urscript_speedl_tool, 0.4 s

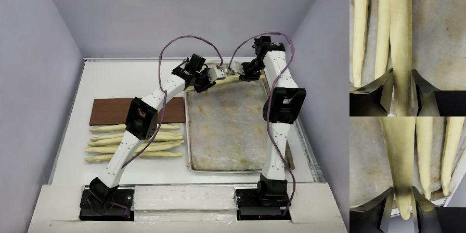R 369 768 667, -23 94 26, -12 -29 95, 28. L 158 779 624, 67 64 37, 27 25 -93, 28. Camera 859, 1 87 50, 100 -1 0

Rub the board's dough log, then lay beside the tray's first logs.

speedl(in_tool([0.000, 0.000, -0.001, 0.00, 0.00, 0.00]), a=5) # right
rq_move(190) # right
speedl(in_tool([-0.003, -0.001, 0.000, 0.00, 0.00, 0.01]), a=5) # left
rq_move(192) # left
